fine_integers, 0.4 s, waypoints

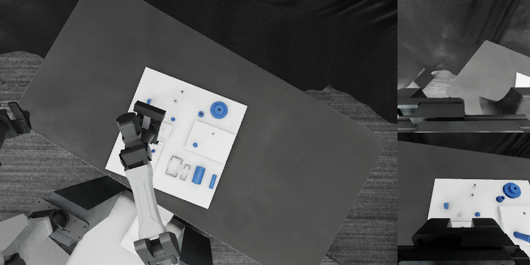R 435 109 42, 61 5 -79, 12 -99 3, 9. L 274 451 221, 60 44 -67, 57 -82 -3, 74. Camera 442 -57 1194, 4 2 -100, 47 -88 0
43496,10870,4249,-29601,-1999,-10036,930,27449,45140,22136,-25394,-7721,-11072,7393

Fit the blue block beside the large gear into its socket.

43431,10694,3941,-29681,-1992,-9994,0,27446,45119,22138,-25407,-7733,-11060,7393
